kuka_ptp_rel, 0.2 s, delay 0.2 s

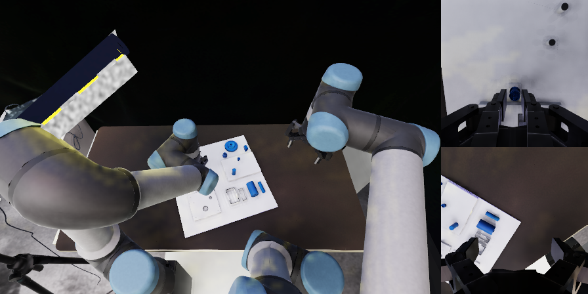R joints -203 -116 116 -88 -89 18, 329 -238 309, -1 3 -100, -65 -76 -1, 85. L joints -214 -83 134 -141 -90 -53, 407 138 46, 0 0 -100, 32 -95 0, 19. Camera -87 9 934, 57 2 -82, 1 -100 -1

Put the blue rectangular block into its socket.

L: PTP_REL {A1 -0.04, A2 -0.43, A3 -0.22, A4 0.64, A5 0.00, A6 -0.04}
